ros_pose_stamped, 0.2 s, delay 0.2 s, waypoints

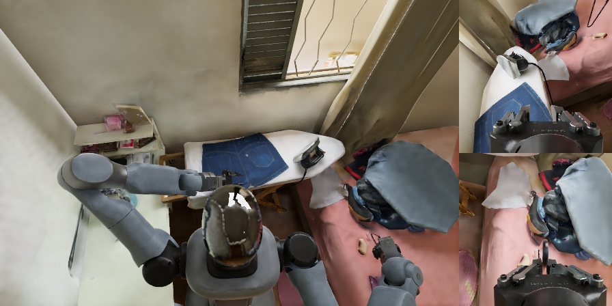R 63 -633 414, 47 -38 -79, 4 -89 46, 7. L 361 -77 481, 32 -72 -61, -87 3 -49, 34. Camera -152 16 1485, 55 -4 -83, -7 -100 0
right_pose: {position: {x: 0.0627, y: -0.6331, z: 0.4135}, orientation: {x: 0.944, y: 0.077, z: 0.232, w: 0.222}}
right_gripper: {position: 0.0073}
left_pose: {position: {x: 0.3612, y: -0.0770, z: 0.4812}, orientation: {x: 0.551, y: -0.709, z: 0.426, w: 0.108}}
left_gripper: {position: 0.0339}

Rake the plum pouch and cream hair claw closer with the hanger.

right_pose: {position: {x: 0.0531, y: -0.6340, z: 0.4675}, orientation: {x: 0.921, y: 0.024, z: 0.355, w: 0.159}}
right_gripper: {position: 0.0000}
left_pose: {position: {x: 0.3606, y: -0.0777, z: 0.4812}, orientation: {x: 0.552, y: -0.710, z: 0.424, w: 0.106}}
left_gripper: {position: 0.0351}
